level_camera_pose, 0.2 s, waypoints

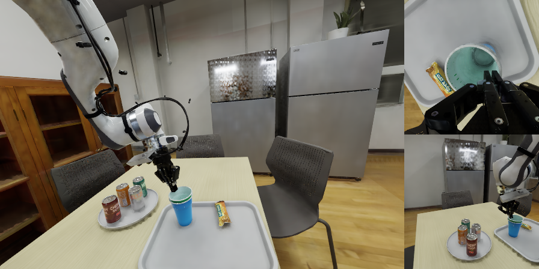R -147 335 527, 26 95 -15, -81 30 50, 7. Camera 482, -2 24 97, 99 10 0
R463584382526595485419530550007

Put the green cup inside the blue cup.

R463584382526595485419530550024
